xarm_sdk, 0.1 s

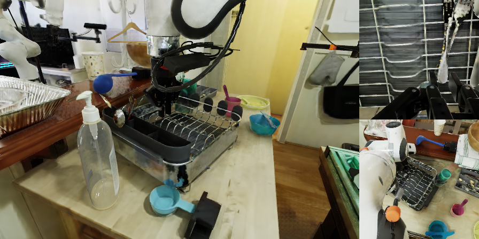R 646 151 145, 0 -3 -100, 33 95 -3, 20. Camera 391 614 380, 36 -82 -44, -91 -42 4
arm.set_servo_cartesian([646.4, 150.9, 145.2, -178.2, 0.5, 161.0])
arm.set_gripper_position(200)

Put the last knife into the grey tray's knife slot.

arm.set_servo_cartesian([654.1, 162.1, 134.5, -179.8, 0.2, 161.0])
arm.set_gripper_position(196)
